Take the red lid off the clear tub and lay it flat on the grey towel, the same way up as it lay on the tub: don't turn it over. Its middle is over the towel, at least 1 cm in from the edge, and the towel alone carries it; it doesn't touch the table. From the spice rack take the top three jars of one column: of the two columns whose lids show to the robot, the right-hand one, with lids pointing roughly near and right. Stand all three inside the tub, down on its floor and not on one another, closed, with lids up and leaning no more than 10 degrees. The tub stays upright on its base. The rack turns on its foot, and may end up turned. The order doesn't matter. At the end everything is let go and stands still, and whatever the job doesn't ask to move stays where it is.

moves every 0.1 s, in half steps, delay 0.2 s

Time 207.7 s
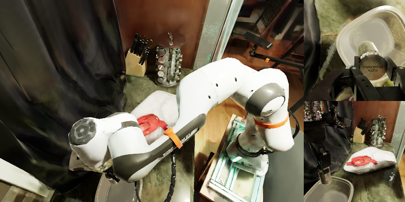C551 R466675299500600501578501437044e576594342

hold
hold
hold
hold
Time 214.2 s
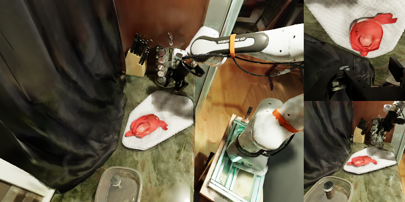C551 R526666402451583475550503413059e643576344

R645472584485534548500
R635470593486540552500
R610472617489546559500
R590474635492552562500
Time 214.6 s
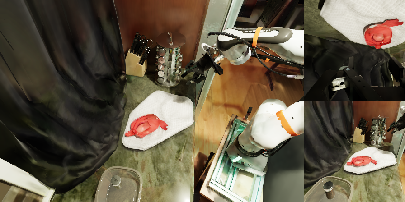C551 R551664421428566482527503404059e657580339

R556482655497556558500
R527492668502560555500
R497502656504552542500
R479508643507544530500
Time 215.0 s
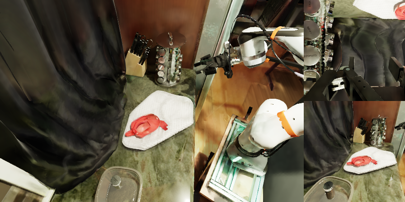C551 R565659441407537504496500400059e665583340

R476506616507530516500
R478504594511520508500
R487502567510512500500
R493498548511506498500
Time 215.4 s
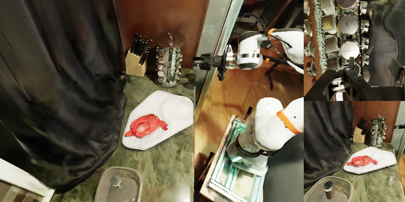C551 R564660457405518525473495404059e665582351

R498494534511502496500
R499492528511500496500
R498492524511500496500
R498492524511500496500
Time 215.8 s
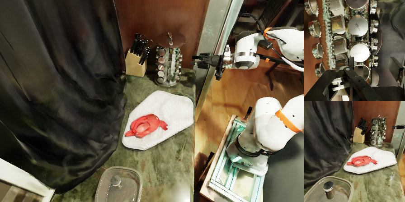C551 R563660461406518529470495405059e661581355

R496494520509500498500
R495498513
R495500505
hold
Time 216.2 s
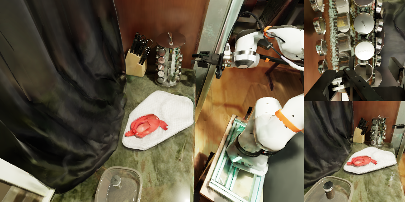C551 R563660463406518530469498405059e661581355

hold
hold
R502496498
R502496498
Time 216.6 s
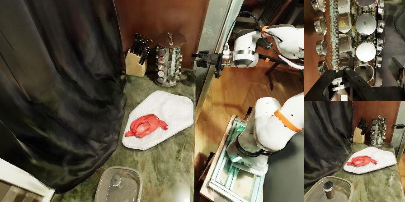C551 R562660464406518530470500405059e658580356

R502496498
R500496498
R500498498
R500498498
R500498498
R489500502500500500512
R478502506500500500512
R457506514500500500509
R441512521
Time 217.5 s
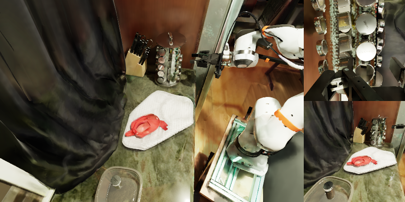C551 R562660465406517530469500405066e658580357

R434518526
R436524529499498494500
R444526526500498492500
R450526525501498492500
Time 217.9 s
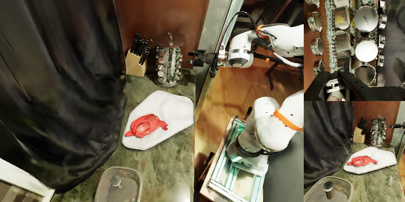C551 R555659466406514530469498405071e654579360

R461524521501500494500
R470520519
R481518515
R490514510
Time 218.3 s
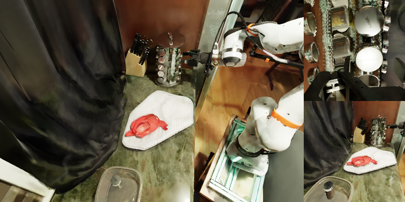C551 R548660468406515530470499405071e645578364

R495512507
R497510506
R497510504
R497510504
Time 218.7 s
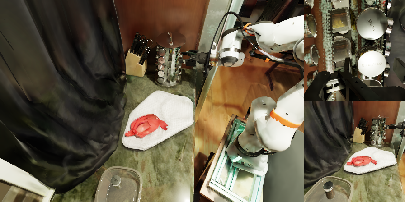C551 R546661469406516530469499405071e642577365

R495510503
R495508503
R496504501
hold
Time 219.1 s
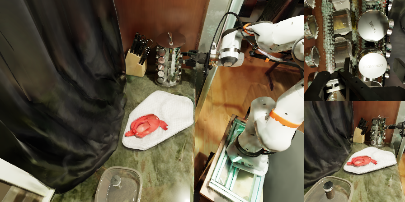C551 R546662470406517530469499405071e641577365

hold
hold
hold
hold
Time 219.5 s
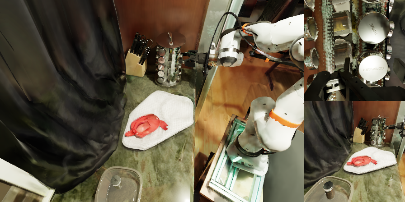C551 R546663470406517530470500405071e639577366

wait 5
R502498498500500500460
R502498498500500500460
R502498498500500500460
R502498498500500500460
R502500498500500500460
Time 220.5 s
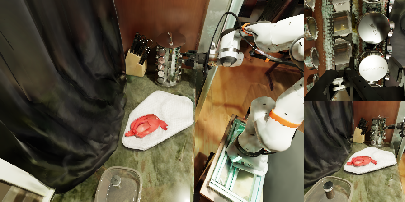C551 R546662470406517530470500405052e639577366

R502500498500500500460
R502500498500500500460
R502500498500500500460
hold
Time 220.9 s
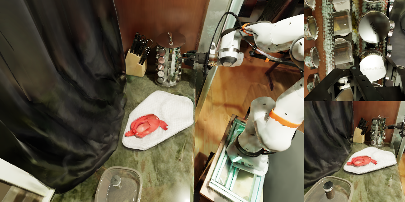C551 R546662470406517530470500405044e640577366

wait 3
R511500494
R520498492
R535496488
R544492484
R550490481
R553490477
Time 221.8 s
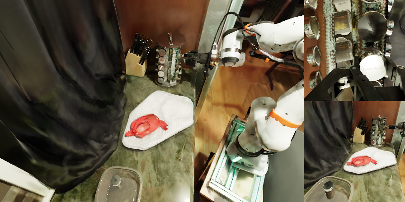C551 R549662470406517530470500405044e643577365

R552490471
R551488467
R551488459
R550486450496496499490
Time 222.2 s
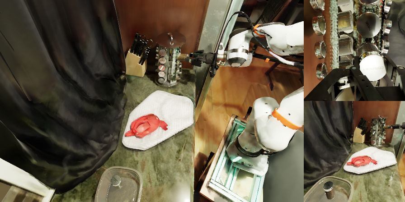C551 R557661468406517531469501405044e652579361

R536488429496486491490
R521492410495474483490
R487494377496456469490
R460498356496444457490
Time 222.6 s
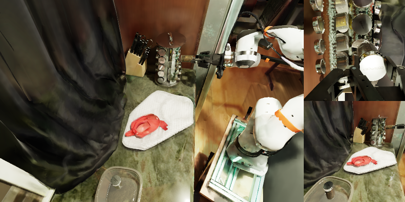C551 R564660462406518529471501404044e660581354

R430504340497438451490
R413508335500436447490
R398516338502440447490
R391520345505444450490
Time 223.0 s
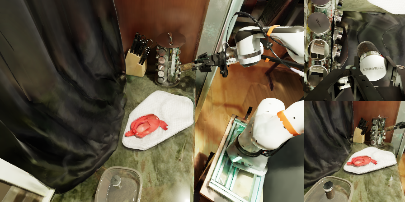C551 R559658440408539501502506400044e664582344

R383522356509450453490
R375522362511452455490
R370522368512458458490
R367522375512460458490
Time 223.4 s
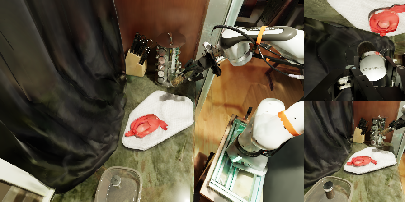C551 R543660416424561479533508406044e660581341

R367524375514466458490
R369524375516468458490
R372524370518472459490
R375524364520474461490
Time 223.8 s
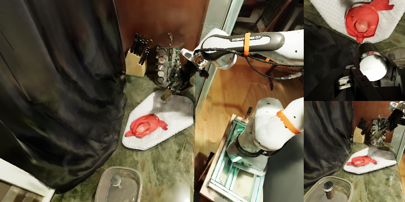C551 R526662394443576470554508416044e652578343

R380522359519478463490
R385522354519480465490
R392522347520484467490
R398522342520486467490
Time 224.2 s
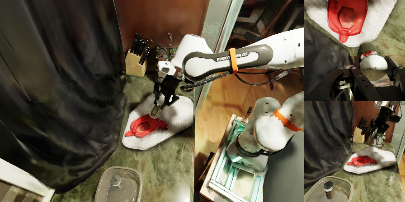C551 R511664372462589473567506426044e641575345

R407520336518490467490
R414520331518492469490
R421518328518496469490
R423520325520498469490
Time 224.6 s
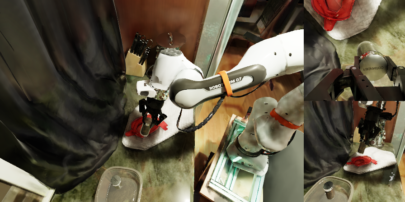C551 R499665347477596482574506433044e628575345

R426522321520498471490
R424526319517500473490
R425536325515502476490
R426546329510502479490
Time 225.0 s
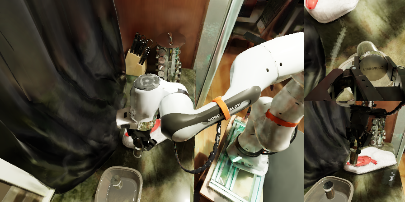C551 R491667321489599494577505437044e613576344

R432552353507504483490
R441554373503504486490
R452546408502506488490
R464536434502506490490
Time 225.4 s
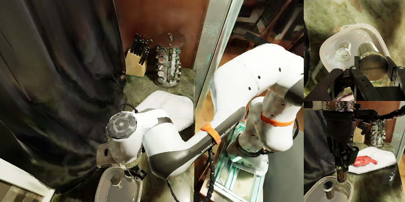C551 R484671297495600500579504438044e596582342

R477524461501506492490
R486514477501504494490
R492510486501504494490
R496510487501504494490
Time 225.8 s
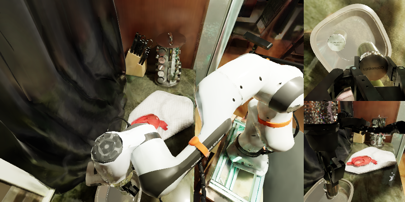C551 R479675288497600500578502438044e587587340

R498512487503504494490
R500514488503504493490
R498514487501502494490
R496510489
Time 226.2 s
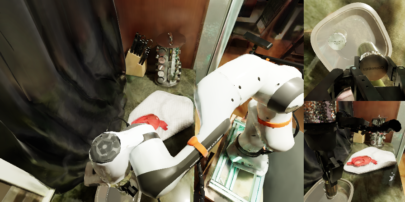C551 R479675288497600500578502437044e586588340

R495506495
hold
R500496502
R504496503
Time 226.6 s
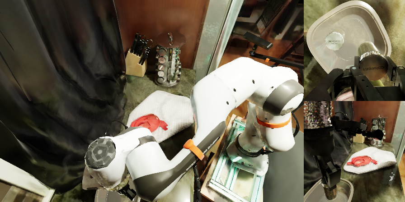C551 R478677286500600500577500437044e583589340

R504496501
R504498501
R504498501
R504498503
R504498503
R504498503
R504498503
R504514503
R504530503
R504572503
R500610502
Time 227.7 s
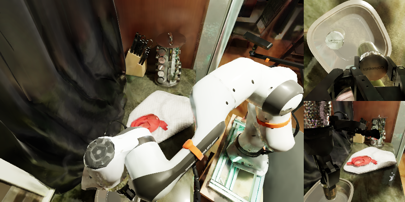C551 R478677286500600500577500437044e583590340

R496634501
R492644500
R490618500
R490586498
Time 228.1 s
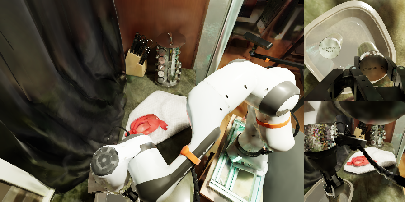C551 R479687287501600501578500437044e581591340

R490548498
R491524496
R491510496
R491508496
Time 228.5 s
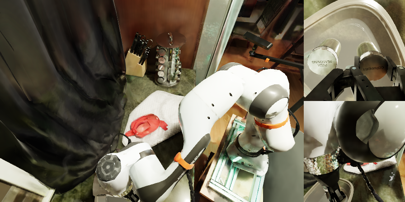C551 R479702287502600501578499437044e577594340

R490508498
R490508498
R494510499
R498508500
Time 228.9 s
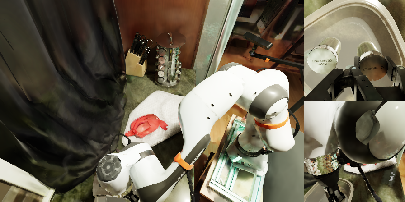C551 R479702287501600501578500437044e577594340

R500506500
hold
hold
hold
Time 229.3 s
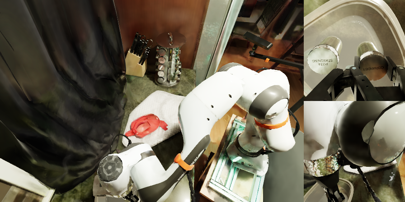C551 R478703287500600500577500437044e577594339

hold
R500500500500500500515
R500498500500500500515
R500498500500500500515
R500496500500500500508
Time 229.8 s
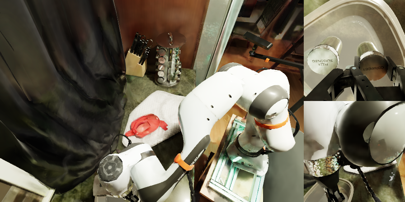C551 R478703287500600500577501437047e577594339

R500484500
R500472500
R501434504
R503400507
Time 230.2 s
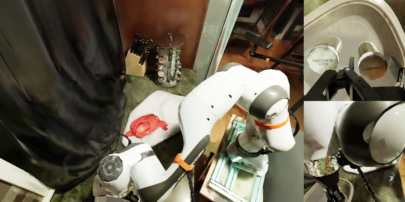C551 R478702287499600500577501437059e577594339

R516380534498500500500
R528372556494500499500
R546398602487496502500
R561430640483494503500
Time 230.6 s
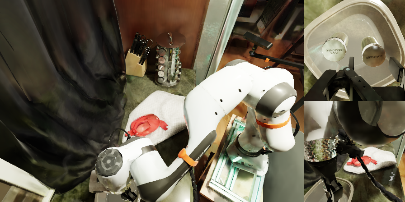C551 R476690289496600501576504436059e582591340

R574458669483494505500
R578476678482494509500
R581482676481496513500
R582482670481494515500
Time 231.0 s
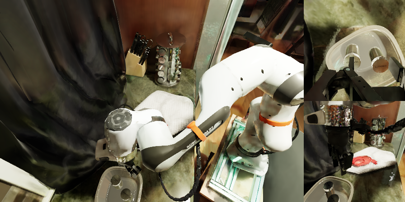C551 R480678308493600494577501436059e595582345

R581478666481494517500
R577476663481494517500
R578476659480496519500
R579478655480498521500
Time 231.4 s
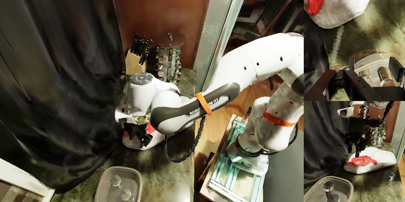C551 R489676336487598485577500436059e611577347

R584480650479500523500
R587480645479502525500
R594478638479506527500
R601476633479508527500
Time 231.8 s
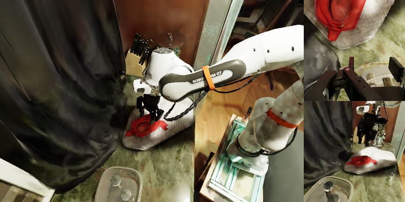C551 R500672363478595476575500434059e623575348

R611476625478512528500
R619476616478514530500
R626474607478518532500
R630472600475520534500
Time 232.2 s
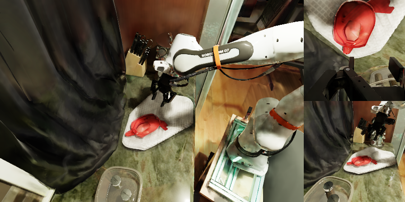C551 R511670384466590471570503429059e632574349

R635472591477524536500
R638472587476526538500
R639472583478530541500
R639472581478532543500
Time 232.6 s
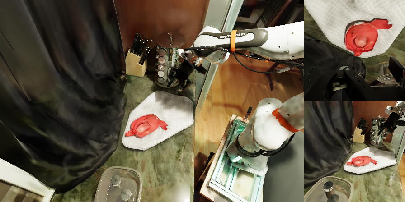C551 R533668407448579468557504418059e645576347

R627476591481540547500
R616482605482546550500
R588494625486554554500
R569506641488558555500
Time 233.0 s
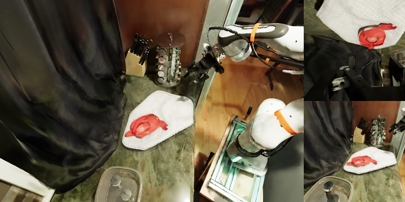C551 R555667423428564474536503407059e654578344

R536522655493562550500
R509538667498564542500
R484546652502556531500
R472548637504548521500
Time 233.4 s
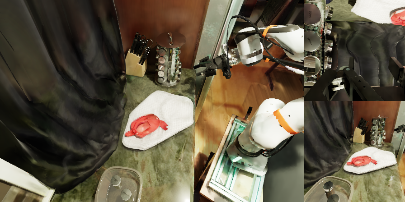C551 R566666440409541493508501400059e657579347

R473538611508534512500
R477526587509524506500
R485508560512512502500
R492496543512504502500
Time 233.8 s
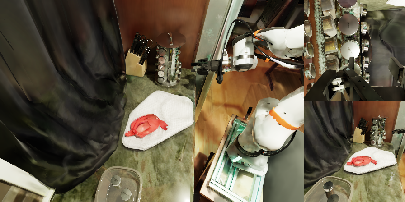C551 R564673459405525521477495403059e646577360

R496488532512502502500
R497484526511500504500
R496484522509500504500
R496484522509500504500
